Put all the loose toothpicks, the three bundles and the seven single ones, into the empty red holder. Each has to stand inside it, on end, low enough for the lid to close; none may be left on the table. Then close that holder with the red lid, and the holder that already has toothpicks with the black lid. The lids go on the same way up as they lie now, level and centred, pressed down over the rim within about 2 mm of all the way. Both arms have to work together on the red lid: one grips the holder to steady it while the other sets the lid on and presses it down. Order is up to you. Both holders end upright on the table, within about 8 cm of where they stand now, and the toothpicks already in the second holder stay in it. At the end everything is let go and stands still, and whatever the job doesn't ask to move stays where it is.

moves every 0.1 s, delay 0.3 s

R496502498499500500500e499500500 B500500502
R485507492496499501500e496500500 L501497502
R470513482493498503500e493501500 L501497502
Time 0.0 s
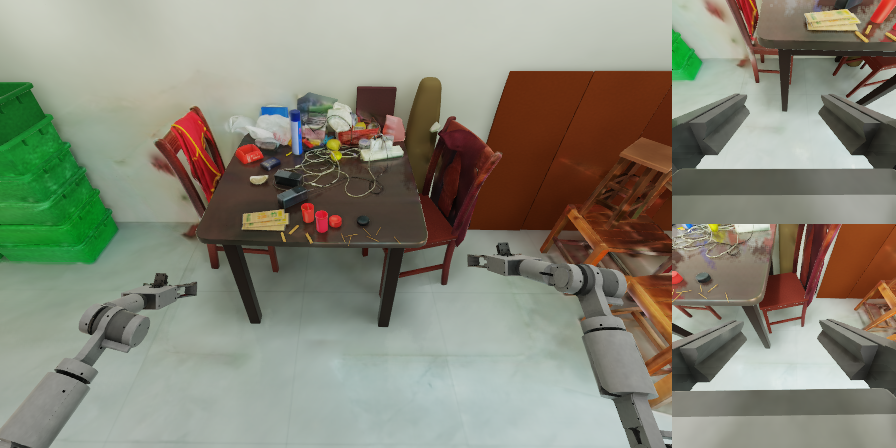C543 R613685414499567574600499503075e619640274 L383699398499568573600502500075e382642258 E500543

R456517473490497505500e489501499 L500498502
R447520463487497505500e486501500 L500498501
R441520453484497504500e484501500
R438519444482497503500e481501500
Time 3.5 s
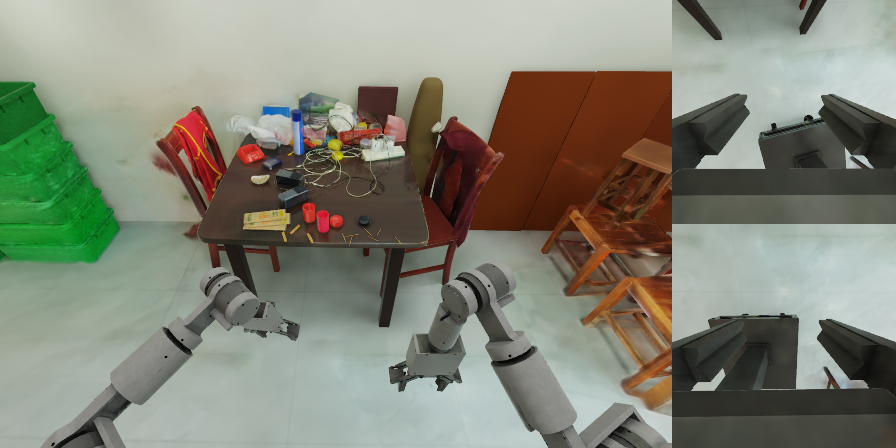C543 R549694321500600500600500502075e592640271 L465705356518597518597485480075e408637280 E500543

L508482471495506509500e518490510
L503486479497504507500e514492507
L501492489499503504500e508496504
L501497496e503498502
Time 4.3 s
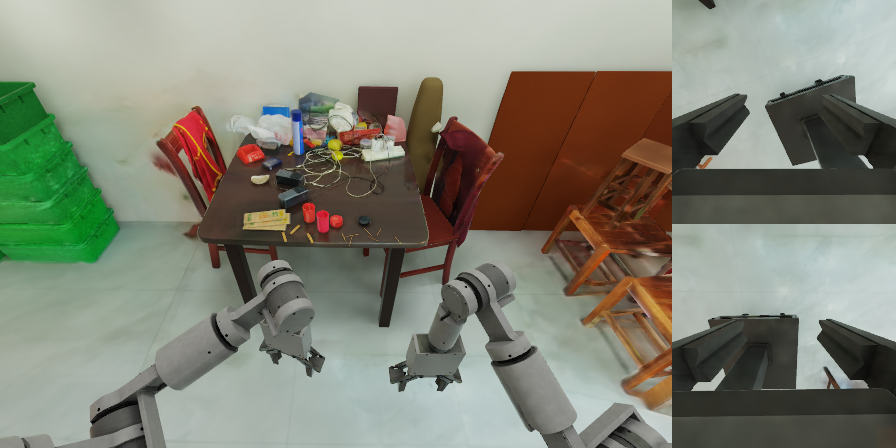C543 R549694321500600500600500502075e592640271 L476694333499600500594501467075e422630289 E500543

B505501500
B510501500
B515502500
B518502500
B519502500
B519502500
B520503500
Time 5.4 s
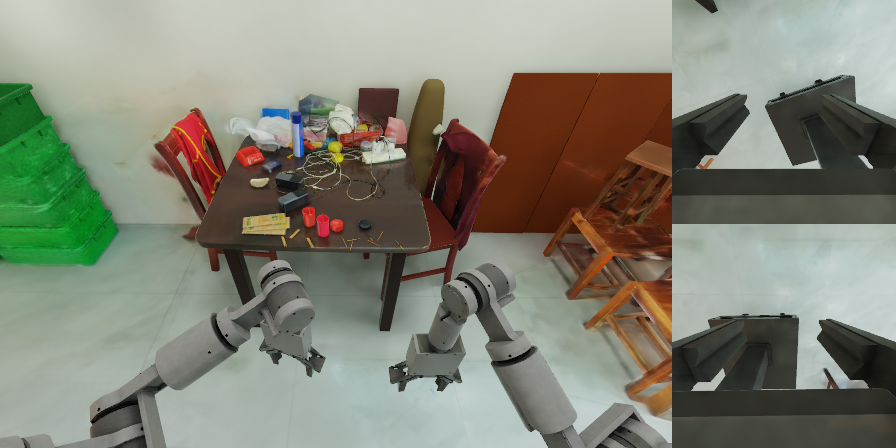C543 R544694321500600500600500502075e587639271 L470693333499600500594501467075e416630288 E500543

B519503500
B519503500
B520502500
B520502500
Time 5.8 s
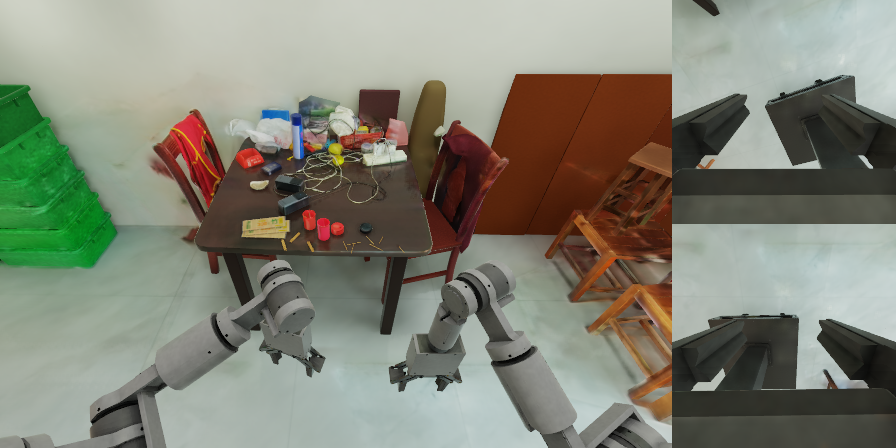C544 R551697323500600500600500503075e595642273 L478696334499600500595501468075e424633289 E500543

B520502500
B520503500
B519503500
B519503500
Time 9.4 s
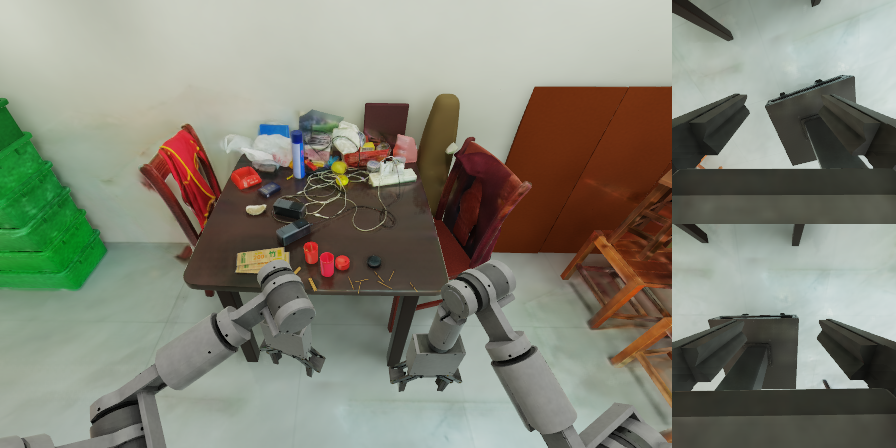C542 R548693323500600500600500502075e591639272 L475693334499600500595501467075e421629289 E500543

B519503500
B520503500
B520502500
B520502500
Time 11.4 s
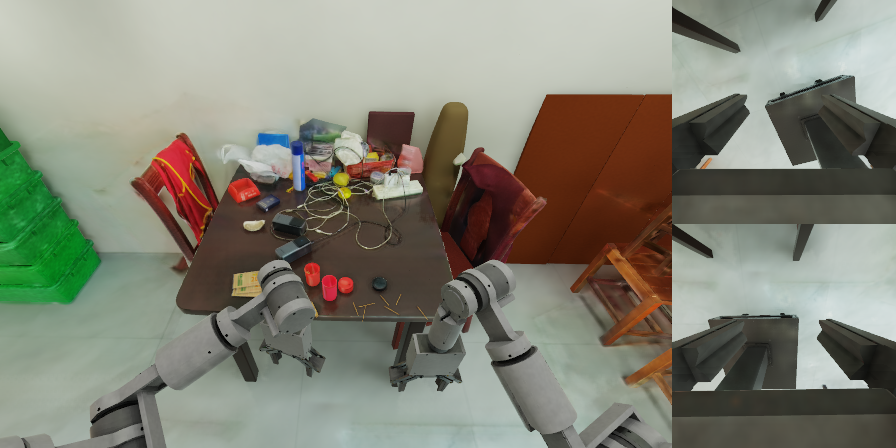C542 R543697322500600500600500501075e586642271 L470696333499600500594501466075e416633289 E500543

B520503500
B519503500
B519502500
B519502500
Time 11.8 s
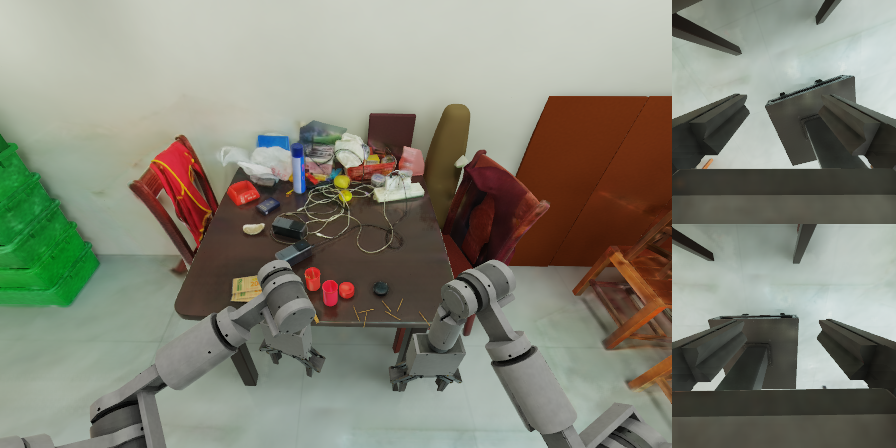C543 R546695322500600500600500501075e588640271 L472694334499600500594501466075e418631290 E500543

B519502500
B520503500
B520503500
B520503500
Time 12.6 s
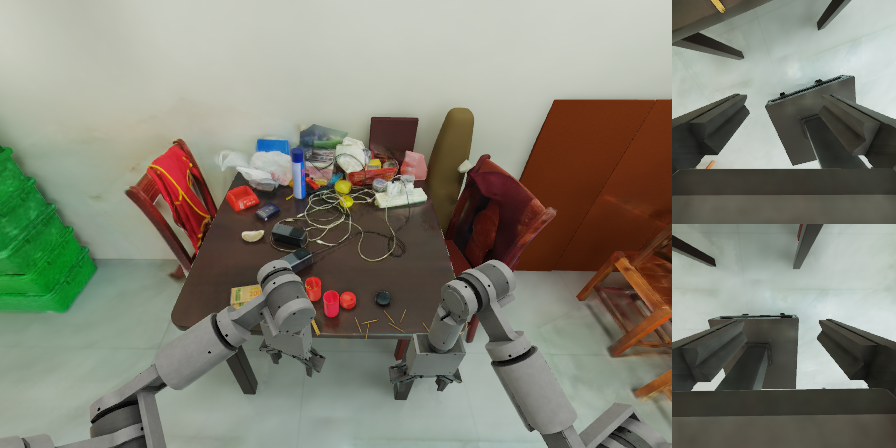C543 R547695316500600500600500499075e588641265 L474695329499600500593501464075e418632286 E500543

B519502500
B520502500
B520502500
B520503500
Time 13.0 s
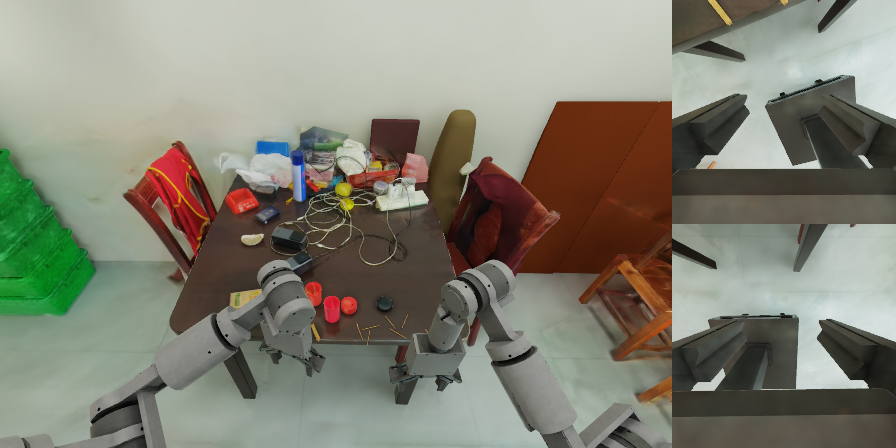C543 R547694324500600500600500502075e590640274 L474694336499600500594501467075e420631291 E500543

B520503500
B519503500
B519503500
B519503500
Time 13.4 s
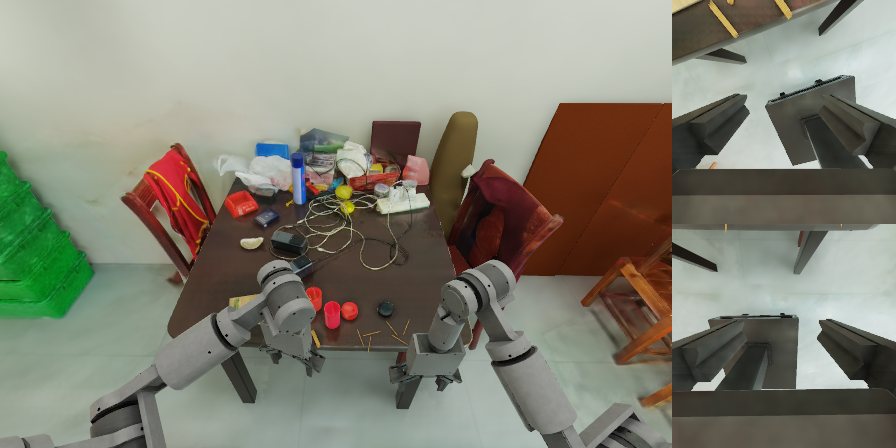C542 R550698322500600500600500502075e593644272 L476697334499600500594501467075e422634289 E500543

B519503500
B520503500
B520502500
B520502500
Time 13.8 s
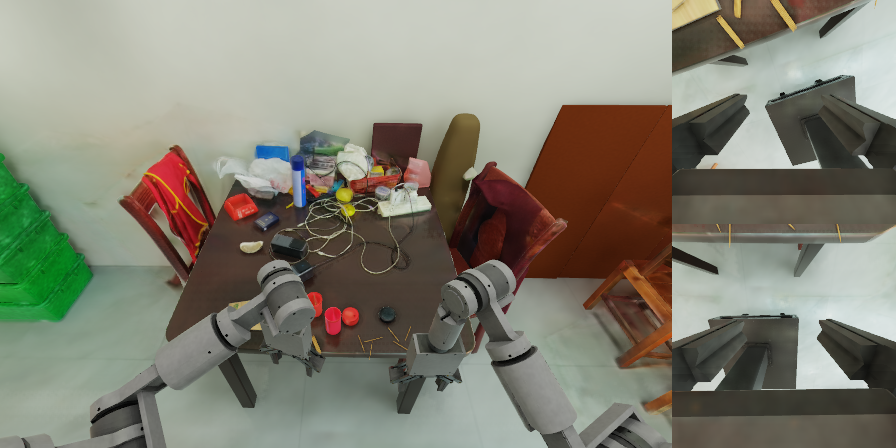C543 R549696321500600500600500502075e591642270 L475696332499600500594501467075e421632288 E500543

B520502500
B519503500
B519503500
B519503500
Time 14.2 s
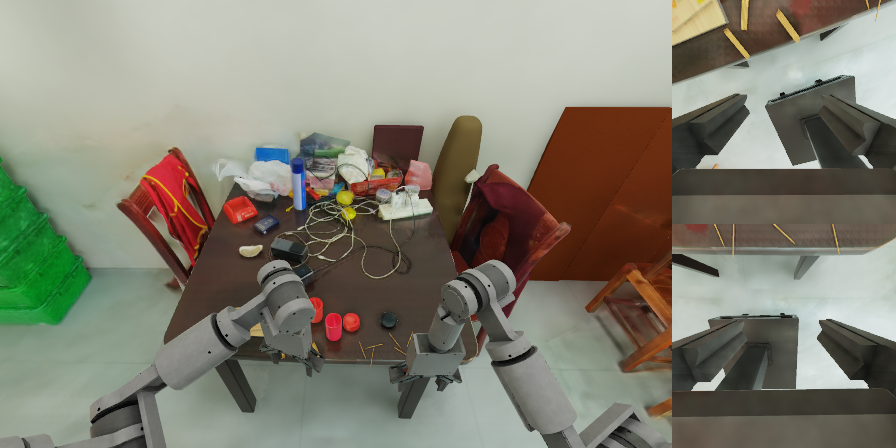C543 R544695319500600500600500502075e586641268 L470695331499600500594501467075e416632286 E500543

B519503500
B520503500
B520503500
B520503500
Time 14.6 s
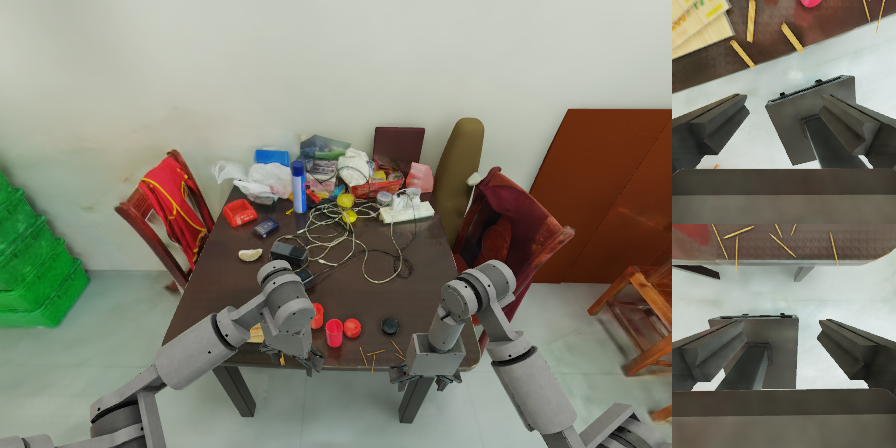C543 R548695322500600500600500503075e591641272 L474695333499600500595501468075e421631287 E500543

B520502500
B519502500
B519502500
B519503500
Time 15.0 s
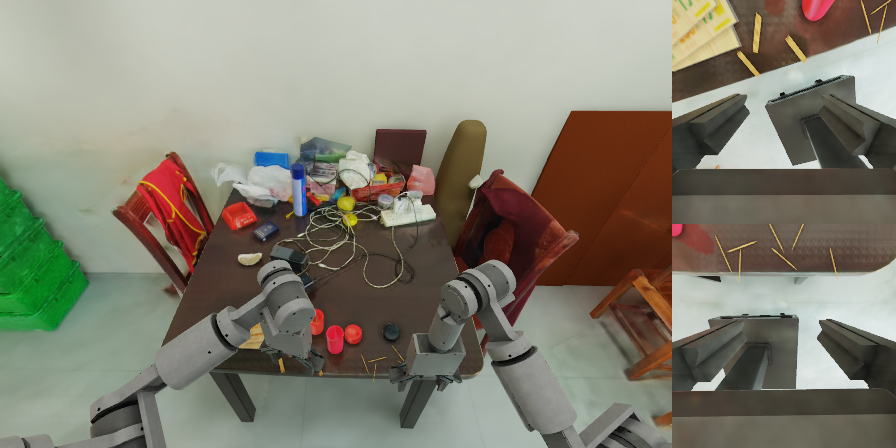C543 R548693323500600500600500501075e590638272 L475692335499600500594501466075e420629291 E500543

B519503500
B520503500
B520503500
B520503500
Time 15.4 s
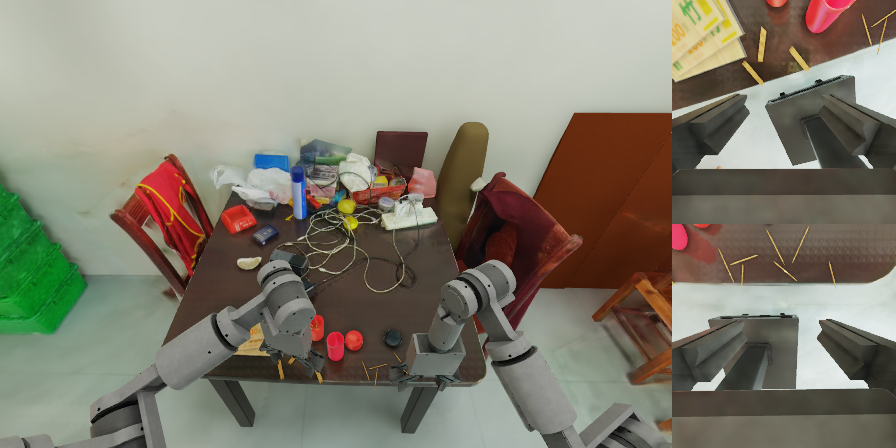C543 R546696325500600500600500502075e589642274 L473696336499600500594501467075e419633292 E500543

B520503500
B519503500
B519502500
B519502500
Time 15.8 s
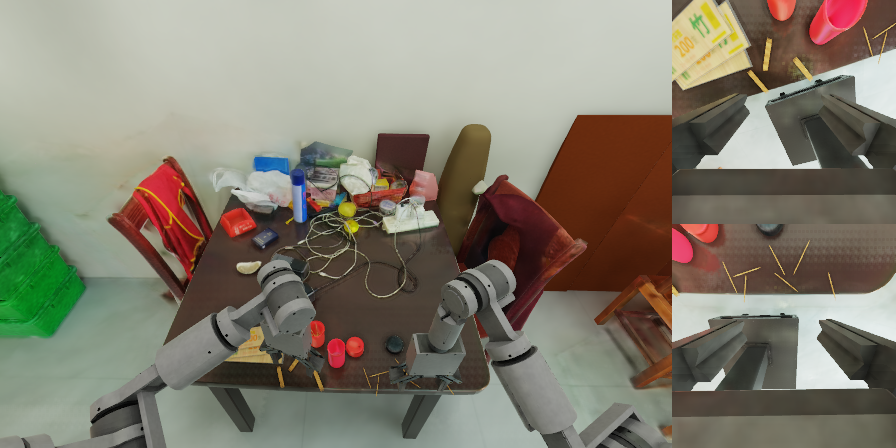C543 R548697321500600500600500502075e591642270 L475696332499600500594501467075e421633288 E500543

B514502500
B510502500
B505501500
hold
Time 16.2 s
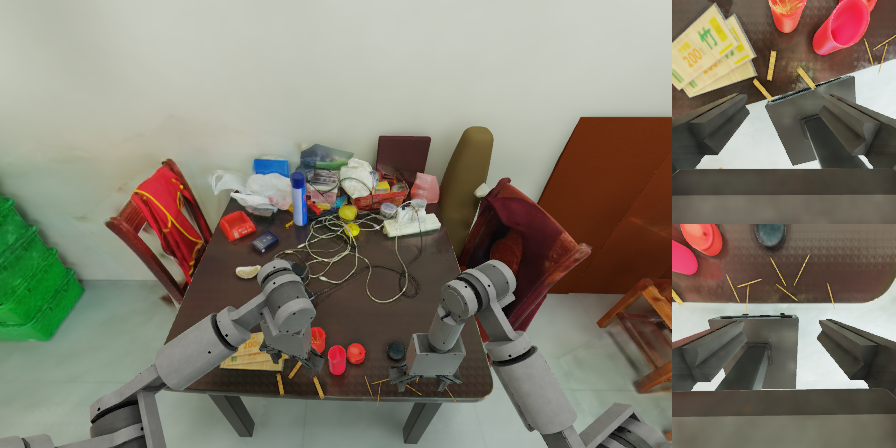C543 R550692320500600500600500501075e592637269 L477691332499600500594501466075e422628288 E500543

hold
hold
R500500500500492500460 L500500500499506500460
R500500500500483500460 L499500500499512500460
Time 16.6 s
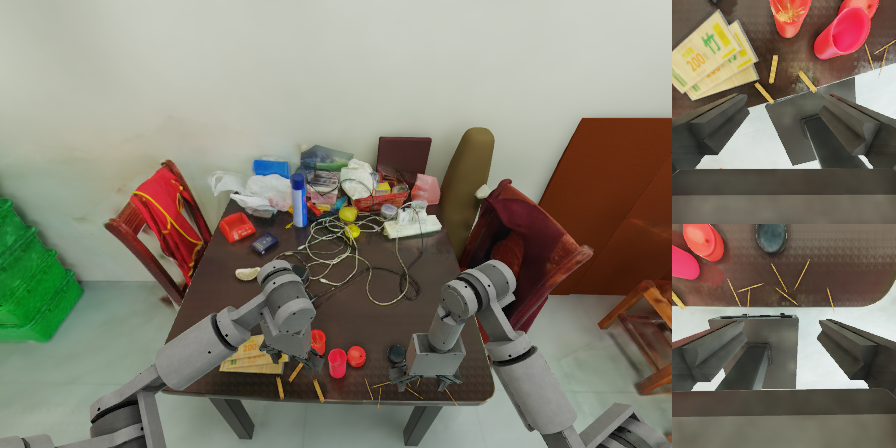C543 R546697320500600500600500502075e589642270 L473696331499600500594501467075e419633287 E500543

R500500500501481500464 L500500501500514500460e486495519
R500500500501482500484 L500500501500514500477e483494523
R500500500500491500500e512500510 L498500501500508501495
Re507500507
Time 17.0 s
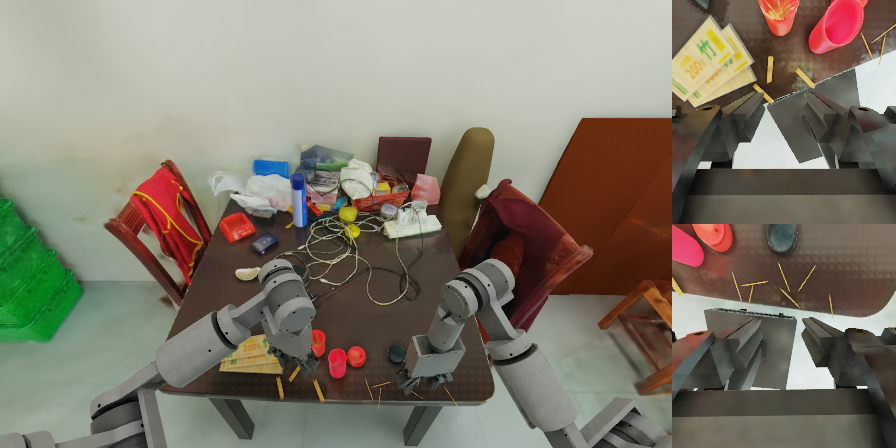C543 R546697320500600500598500518036e591643271 L474696330500600499590500456035e418633288 E500543

hold
hold
hold
hold
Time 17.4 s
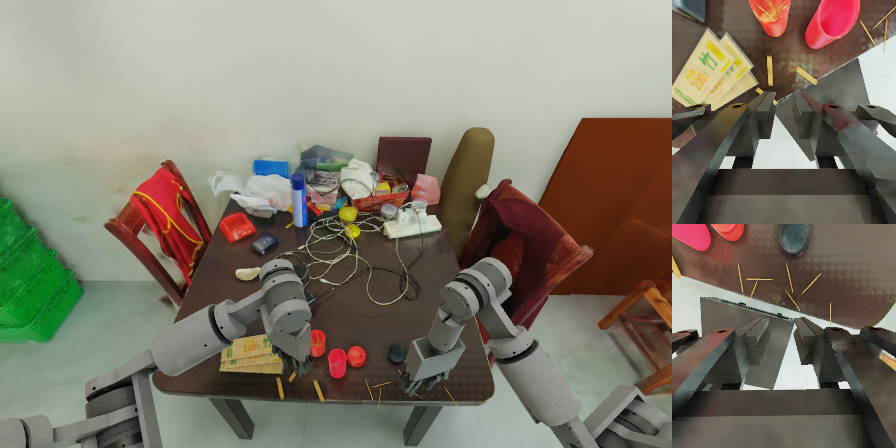C543 R546697320499600500595501530027e595643274 L473696331499600499585501447020e414631294 E500543

L501503502e500500500
L504514508e501499501
L507526514e503498503
L506535518e504497504
L504541521e504497504
L501541521e505496504
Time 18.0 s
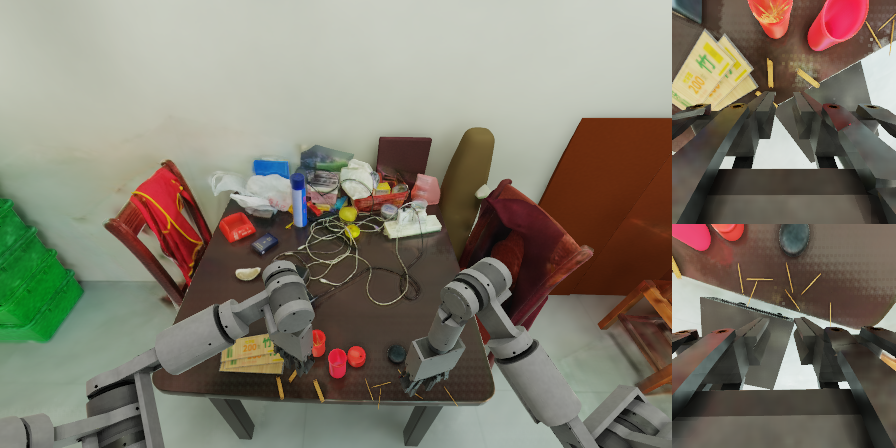C543 R546697320499600500595501530027e595643274 L474701333498600499585501448020e415631294 E500543

L497537518e504497503
L496530515e502498502
L496518509e500499501
L499506503e498501499
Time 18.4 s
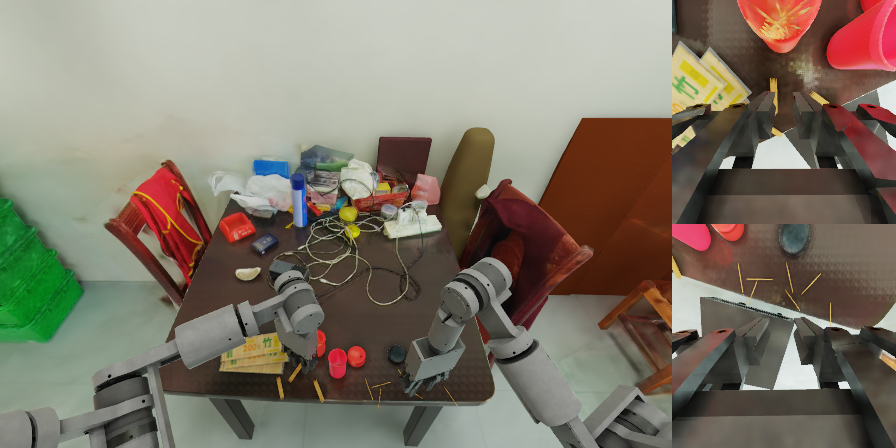C543 R546697320499600500595501530027e595643274 L475718342498600499585501447020e417629296 E500543

hold
hold
hold
hold
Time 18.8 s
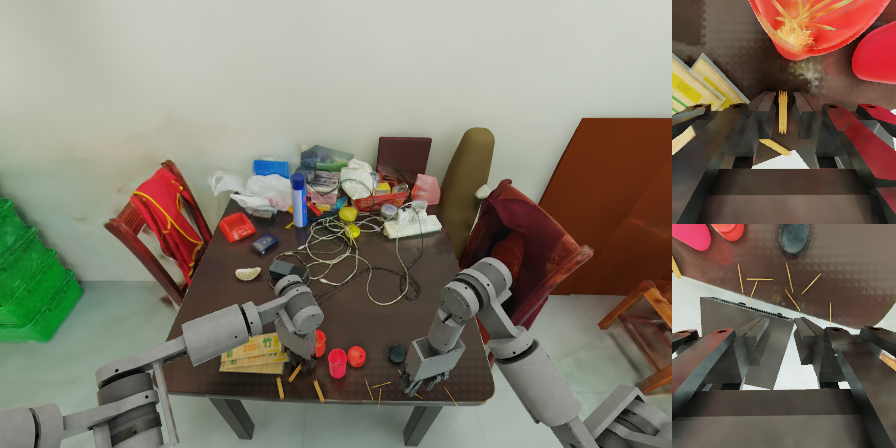C543 R546697320499600500595501530027e595643274 L473725345498600499585501447020e418628297 E500543

L499501500501500499500
L499502500
L498503500
L498503500500501500500e490498508
L499503500e490497510
L498503499
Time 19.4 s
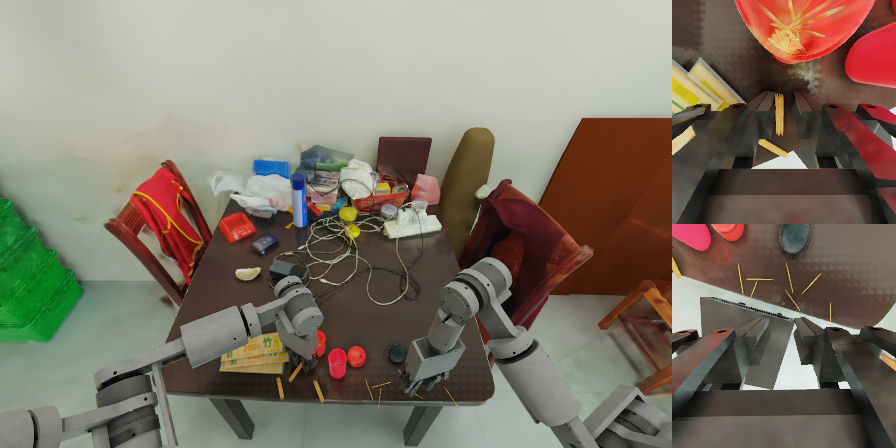C543 R546697320499600500595501530027e595643274 L475725345500600500585500447020e417629297 E500543

hold
hold
L500499500
L500498499
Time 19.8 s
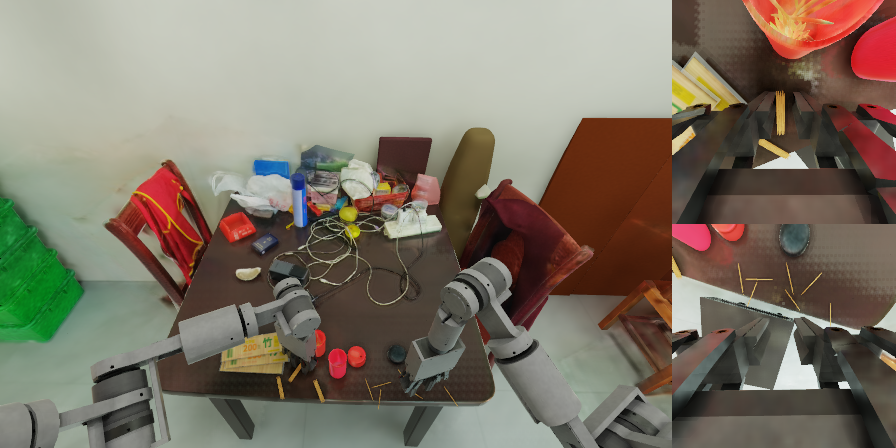C543 R546697320499600500595501530027e595643274 L474726344500600500585500447020e415628299 E500543

hold
hold
L500500500
L500501500
hold
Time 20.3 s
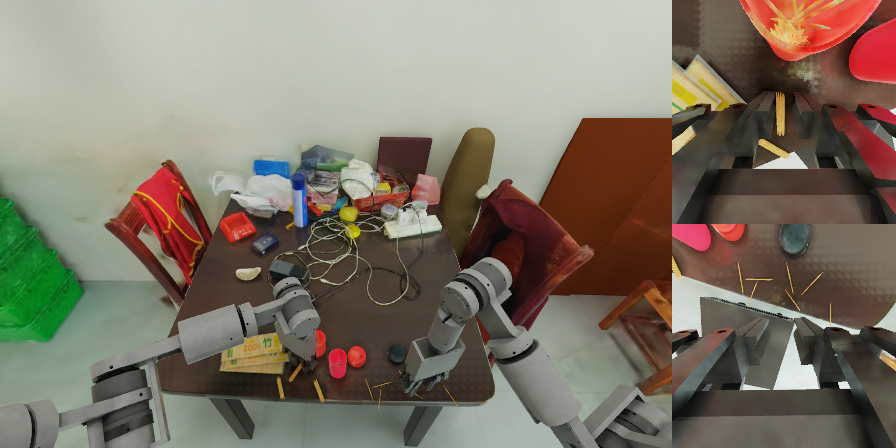C543 R546697320499600500595501530027e595643274 L474726345500600500584500446020e415628299 E500543

Le499497506
Le499497505
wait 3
L500501500
L501501501499499501500
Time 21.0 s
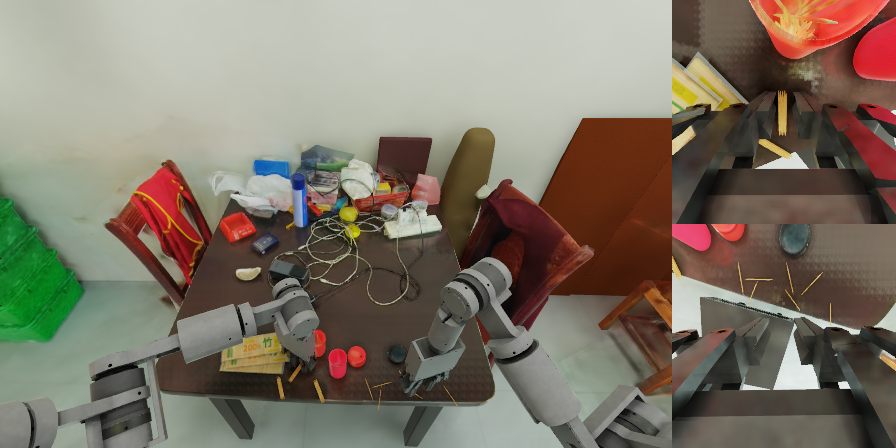C543 R546697320499600500595501530027e595643274 L473726345500600500584500446020e414628300 E500543

Le502495507
Le498497505
hold
hold
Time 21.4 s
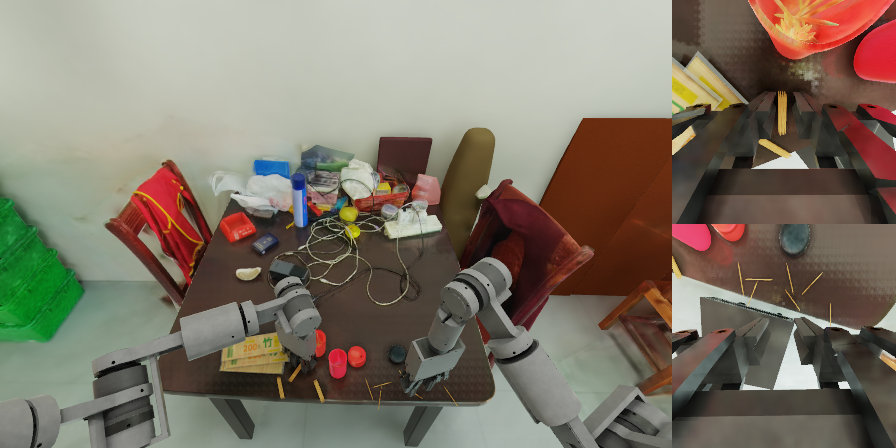C543 R546697320499600500595501530027e595643274 L474726345499600499585501447020e415627300 E500543

hold
L500500500500500500488
L500500500500500500488
L500500500500500500493
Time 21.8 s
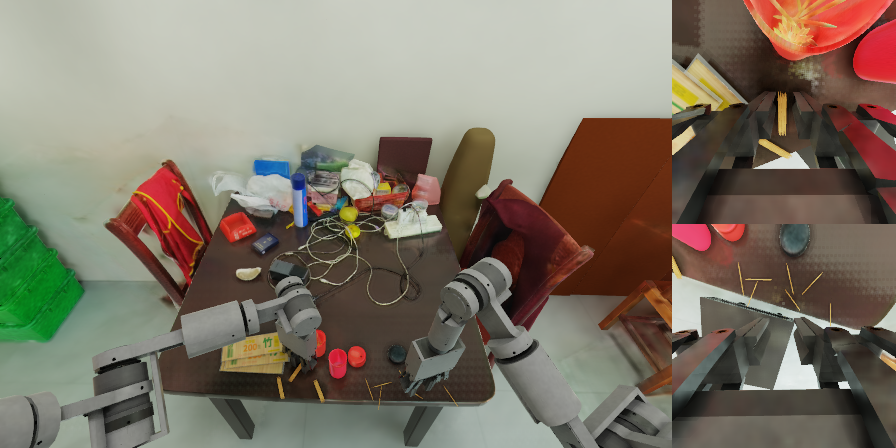C543 R546697320499600500595501530027e595643274 L474726345499600499584501446020e415626301 E500543

hold
hold
hold
hold
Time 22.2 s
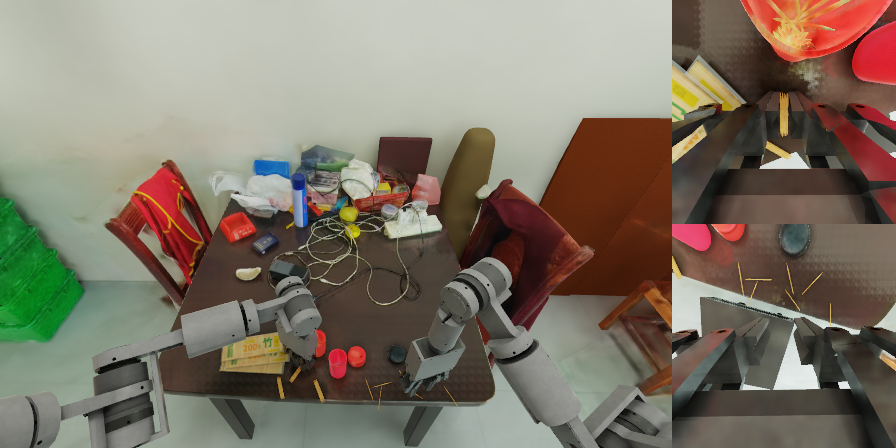C543 R546697320499600500595501530027e595643274 L474726345499600499584501446009e415627301 E500543

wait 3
L500492500501500499500
L500484500
L501481500503500498500
L501480501505500497500
L504481500506501496500e480502504
L507483500506500496500e483500506
L509486501505501497500
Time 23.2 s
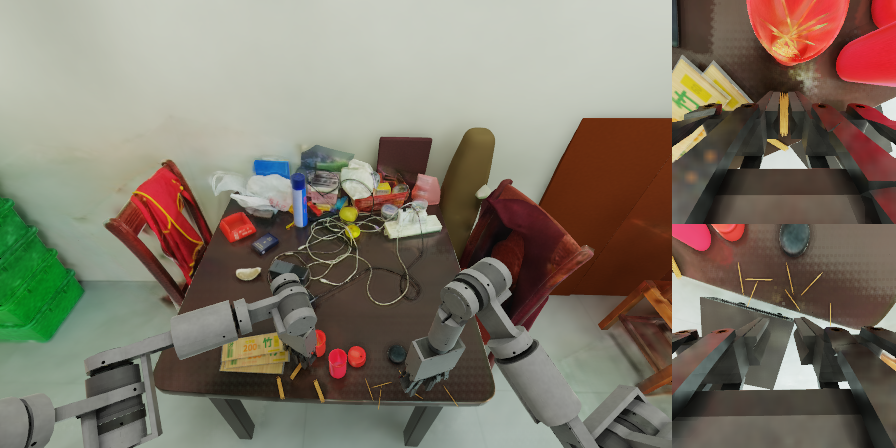C543 R546697320499600500595501530027e595643274 L475719345502600503585500447009e411628301 E500543

L512487502505501497500
L513486502506500497500
L512486502506500497500
L513486501506500496500e494499503
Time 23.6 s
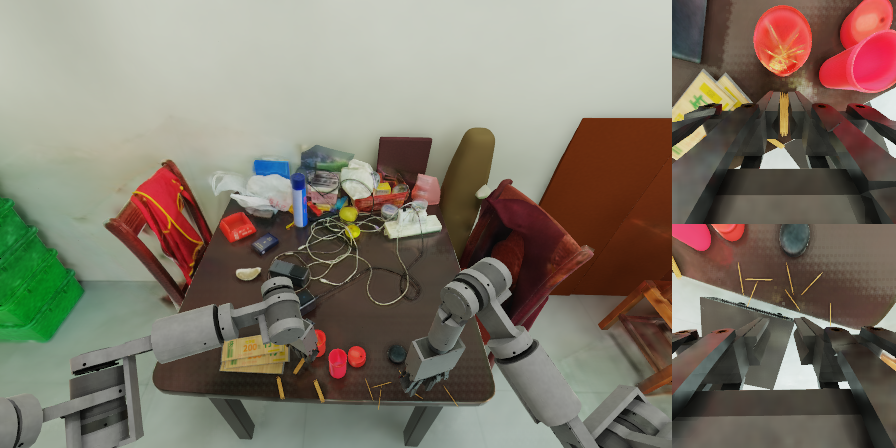C543 R546697320499600500595501530027e595643274 L478712346507599511584500446009e405629301 E500543

L513487501505500496500e493498505
L512487502505501497500
L512486501506500496500
L512486501506500496500
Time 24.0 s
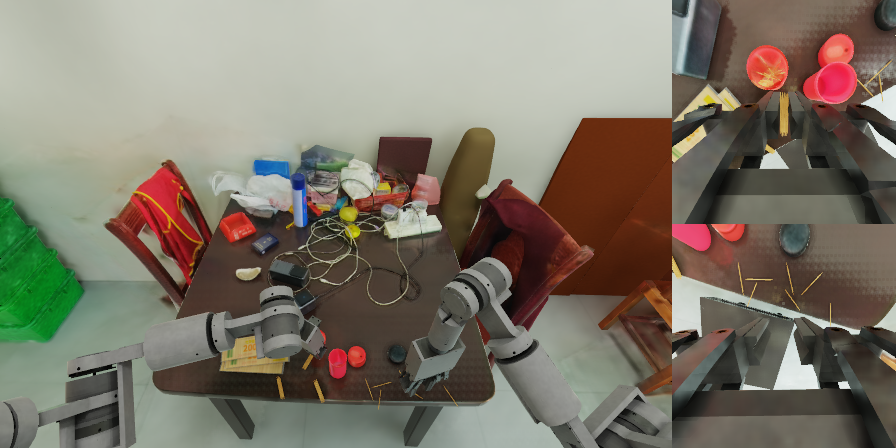C543 R546697320499600500595501530027e595643274 L484706346512597520585500447009e404630300 E500543

L513487500505501497500e499498503
L511489501506500497500e497498504
L509491502506500497500
L507493501506501496500
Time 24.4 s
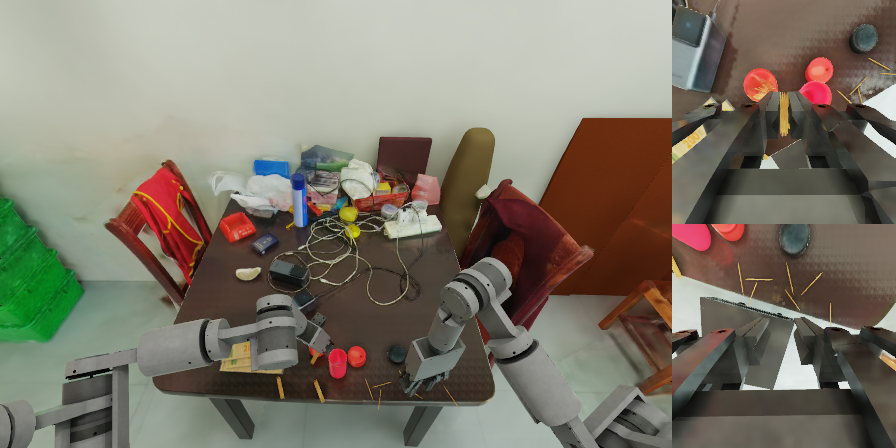C543 R546697320499600500595501530027e595643274 L489700347518594528585500447009e403630300 E500543

L506494500506500496500
L505496499505500497500
L506496500505500497500
L507497500506500496500
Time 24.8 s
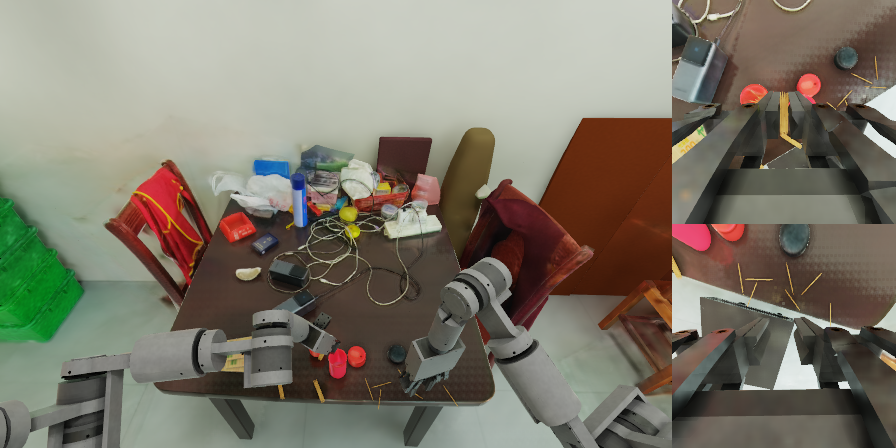C543 R546697320499600500595501530027e595643274 L493696348523590537585500447009e401631299 E500543

L508498499506501496500e494501499
L508499499505500497500e496500500
L509498501506500497500
L509498500506501497500
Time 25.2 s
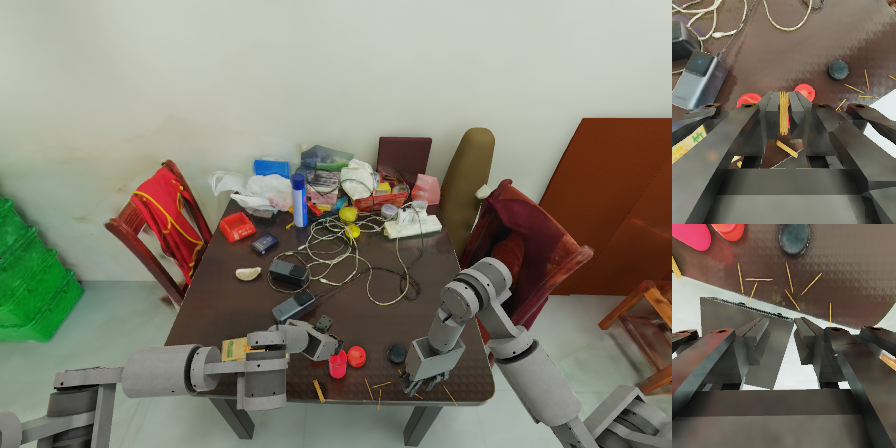C543 R546697320499600500595501530027e595643274 L497694348528585544585500447009e399633296 E500543

L508499500506501497500
L507501500506500496500
L506503498505500496500
L503505498505500497500
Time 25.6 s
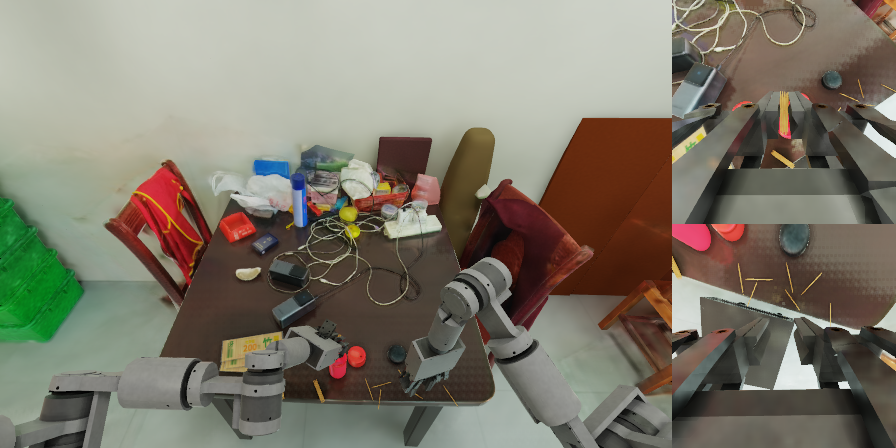C543 R546697320499600500595501530027e595643274 L500693348532579552585501447009e397634294 E500543

L501506498506500497500
L499507497506500496500
L498507497505500496500e489503493
L498506497506501497500e490502494
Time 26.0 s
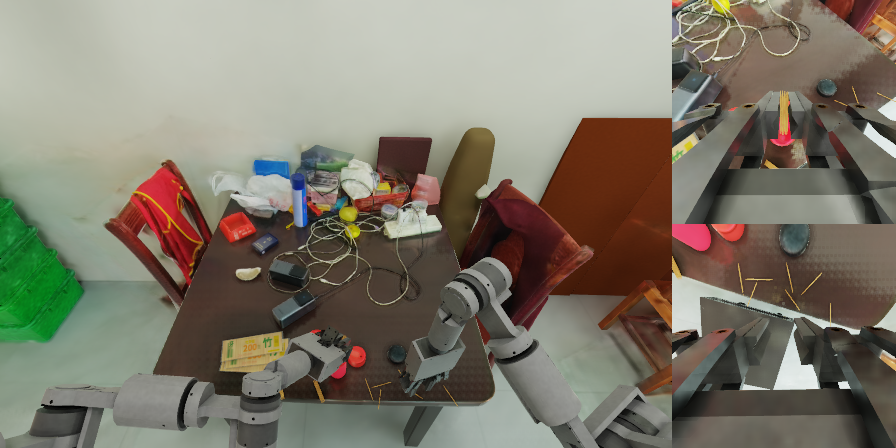C543 R546697320499600500595501530027e595643274 L503695348537572559585500447009e395636290 E500543

L498505498506501497500
L498506497506500497500
L498505497506500497500
L499503498503501498500
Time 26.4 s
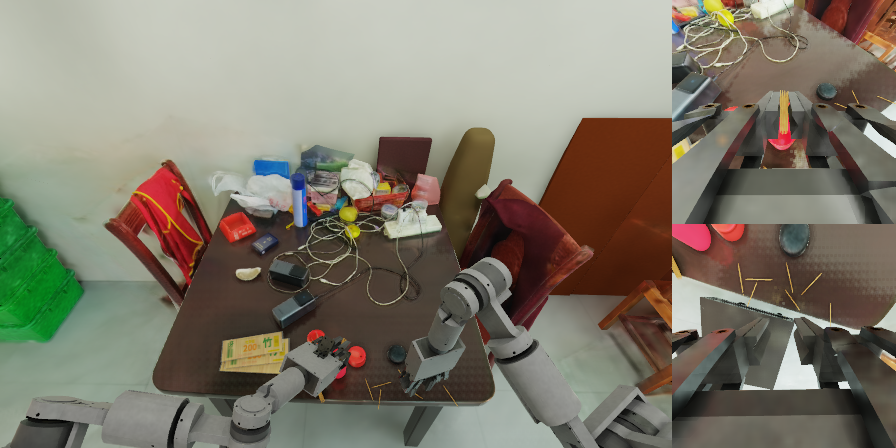C543 R546697320499600500595501530027e595643274 L502697347541565564585499447009e391637286 E500543

L499503499503500499500
L499503498505500497500
L499502497503501498500
L499503498503500499500
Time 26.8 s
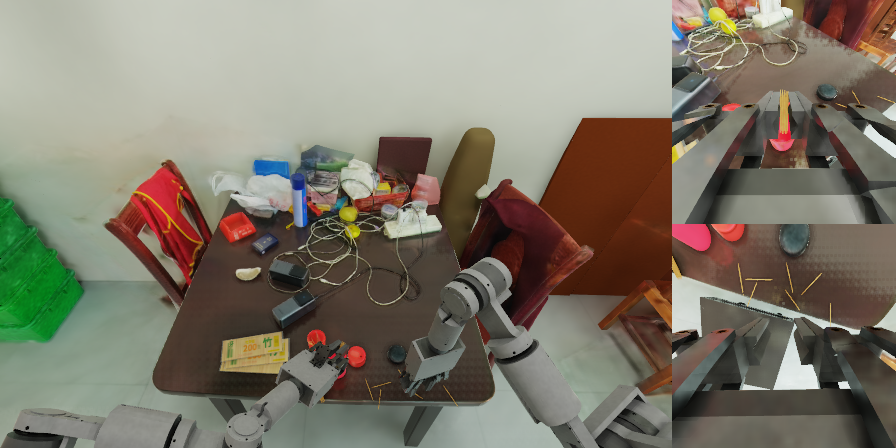C543 R546697320499600500595501530027e595643274 L501699346543559569585500447009e388639282 E500543

L499503499504500498500
L499502498504501498500
L498502498504500498500
L499502498504500498500
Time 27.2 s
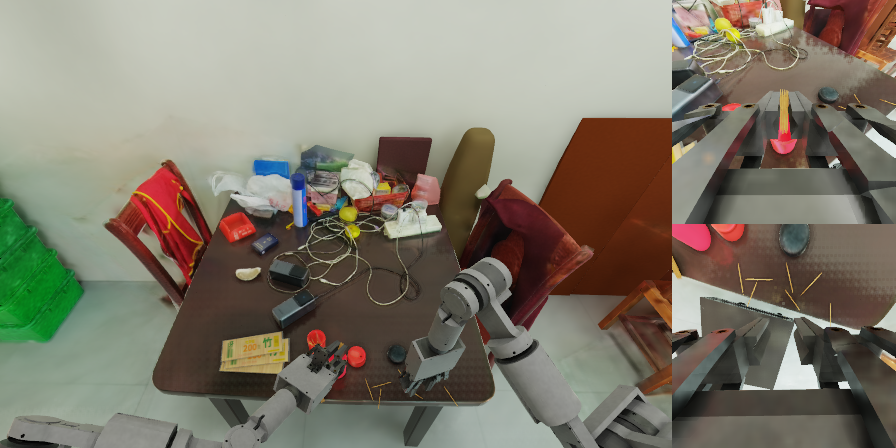C543 R546697320499600500595501530027e595643274 L501700345545552572585500447009e387640280 E500543

L500502498503500498500
L499501499
L499501498503500499500
L499502499504500498500
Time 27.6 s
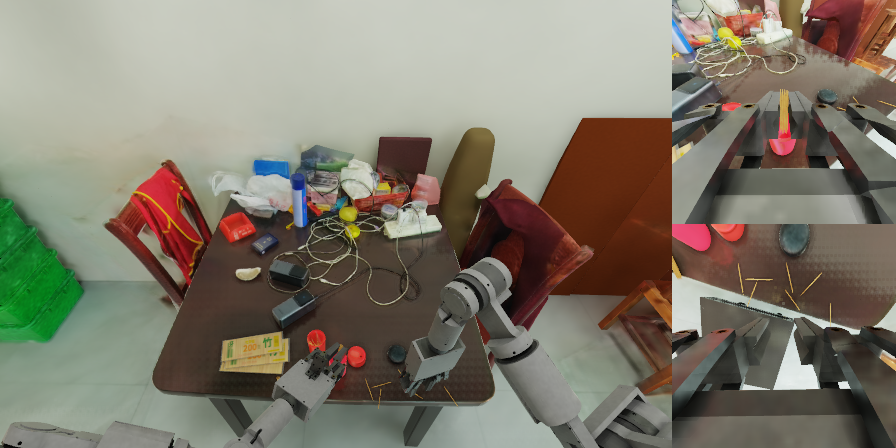C543 R546697320499600500595501530027e595643274 L501701345547547575585500447009e386640278 E500543

L500502498503501498500
L500502499
L500502500
L500502500
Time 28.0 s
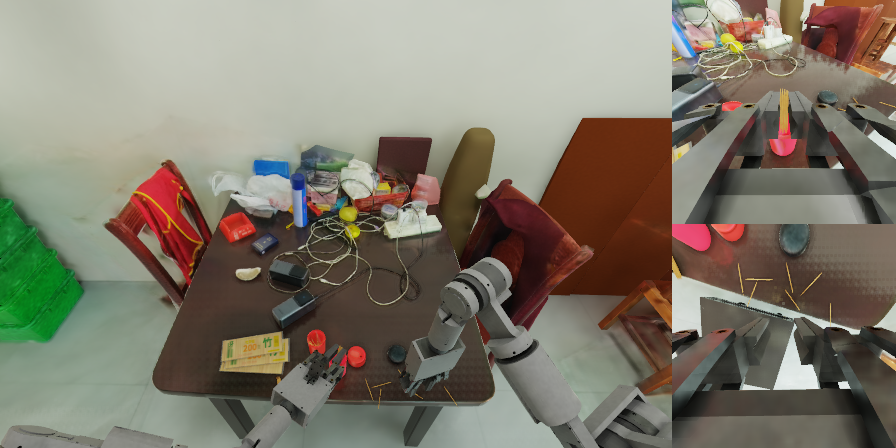C543 R546697320499600500595501530027e595643274 L501701344549542576585499447009e386640277 E500543

L500502499
hold
L500501500
L500501500
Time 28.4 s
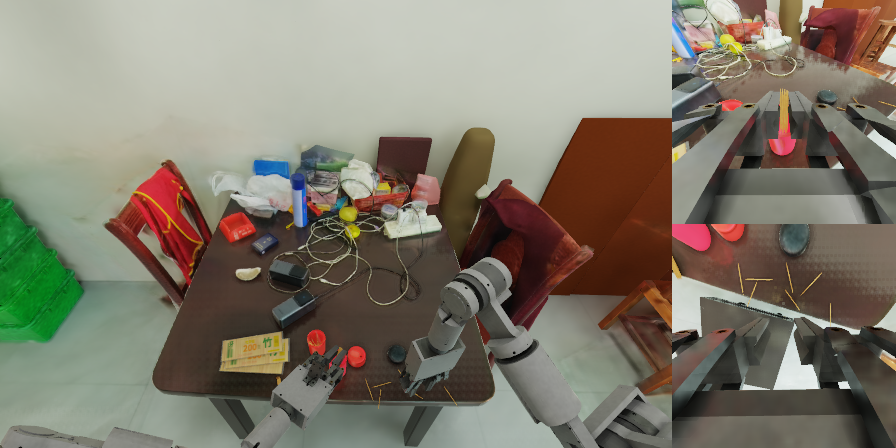C543 R546697320499600500595501530027e595643274 L500703344549542577584499447009e386640277 E500543

L500501500
hold
hold
hold
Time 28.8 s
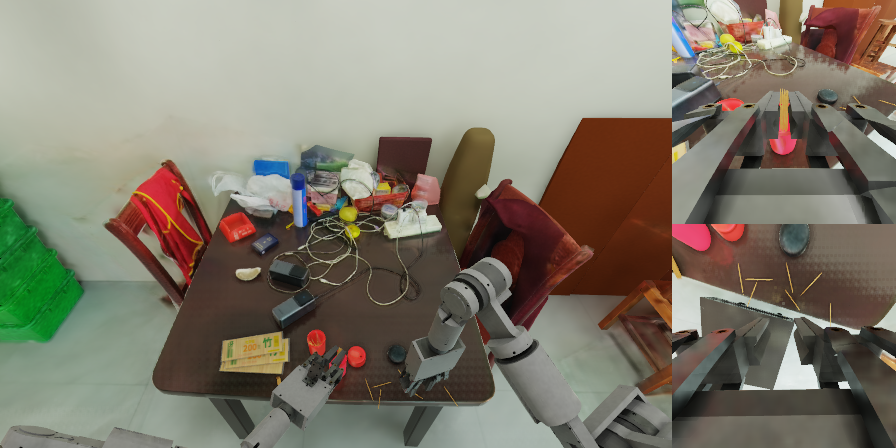C543 R546697320499600500595501530027e595643274 L500703344549542577584500447009e386640277 E500543

hold
L500500500500500500512
L500500500500500500512
L500500500500500500509
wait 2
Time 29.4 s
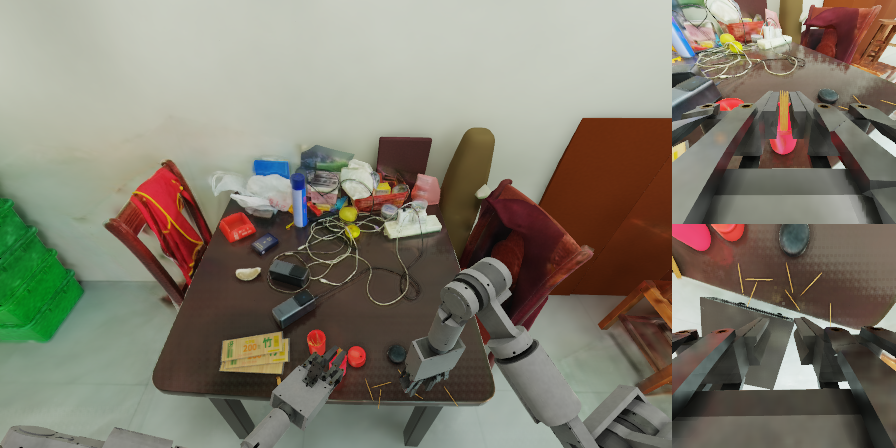C543 R546697320499600500595501530027e595643274 L500703344549542577584500447018e386640277 E500543

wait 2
L500493500
L500486500
L495489499493495501500
L491493498487490502500
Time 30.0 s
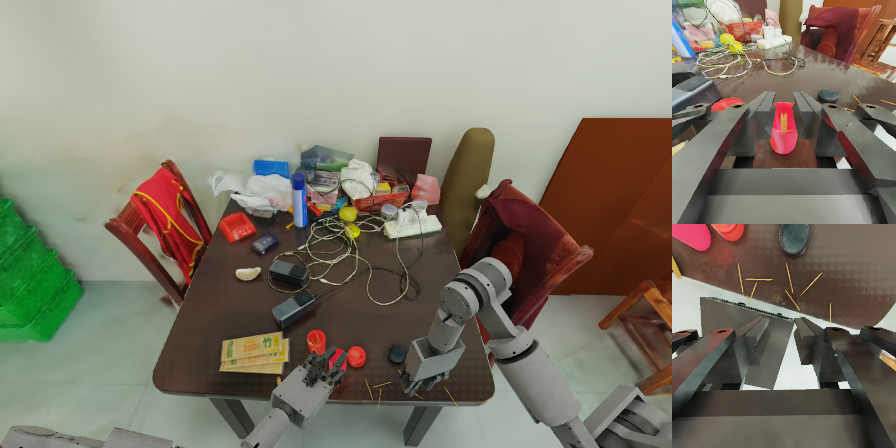C543 R546697320499600500595501530027e595643274 L500703344549542576584500446019e386640277 E500543

L489495498484489501500
L490495497484489501500
L490495497485489502500
L490495497485489502500
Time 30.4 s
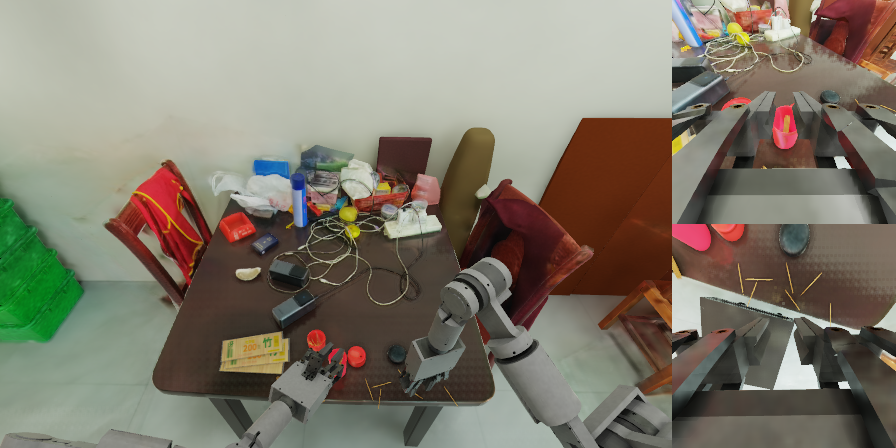C543 R546697320499600500595501530027e595643274 L497699343541552575589496454019e387641275 E500543

L490495497484489501500
L490494497484490501500
L490494497485490502500e520494516
L491493497485489502500e521492520
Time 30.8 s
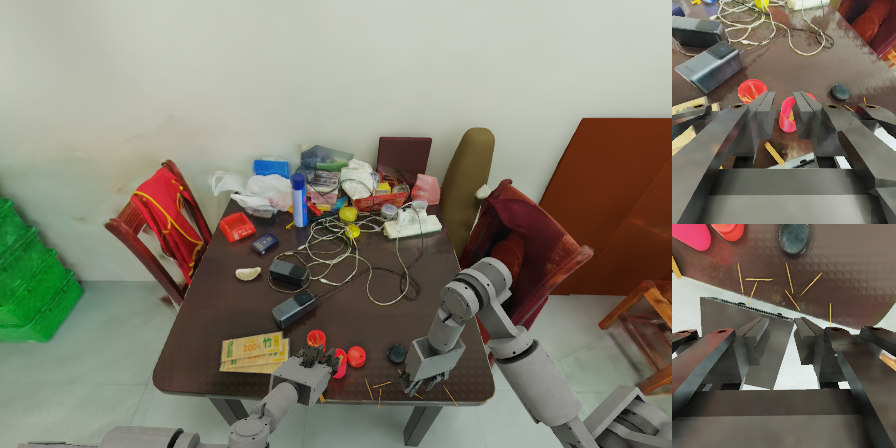C543 R546697320499600500595501530027e595643274 L492697342527570566595490472019e394641274 E500543

L491492498485490502500
L491493498485490501500
L491493498485490501500
L491493497485490502500e515486529
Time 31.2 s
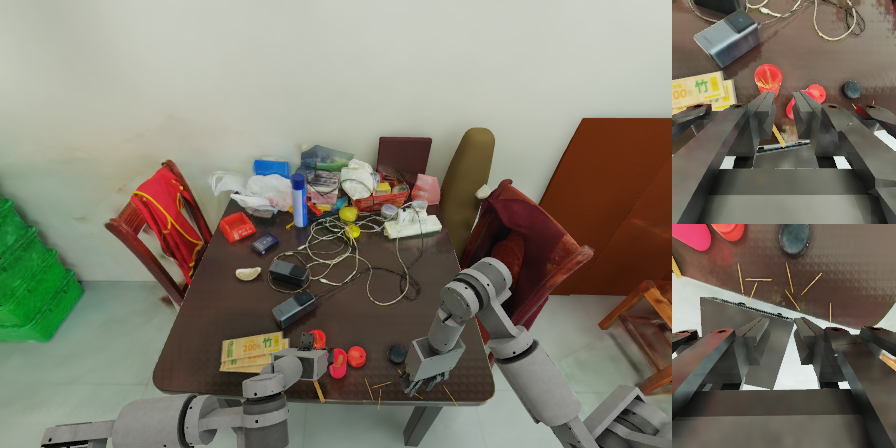C543 R546697320499600500595501530027e595643274 L487695341515585551599488491019e403639279 E500543

L492493497485490502500e512484534
L491492499486490502500
L491492498486490502500
L491492497485490502500e508483527
